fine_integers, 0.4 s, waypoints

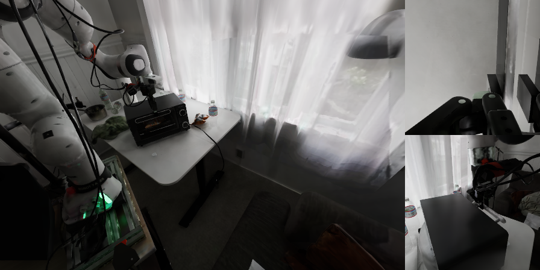R 366 231 210, -3 -14 -99, 15 98 -15, 21. Camera 154 -578 657, 42 66 -62, 81 -58 -7
36613,23125,20992,-2364,-31047,2283,2111

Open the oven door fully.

36266,17036,19839,-2154,-31313,-1523,2121
